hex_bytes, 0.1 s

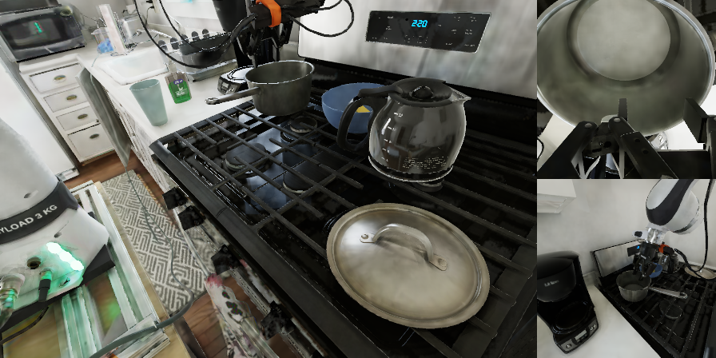R -33 196 750, -9 93 35, -93 5 -36, 55. Camera 367, -8 62 78, 99 13 0

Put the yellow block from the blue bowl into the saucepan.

8737B07D180D8328185ED
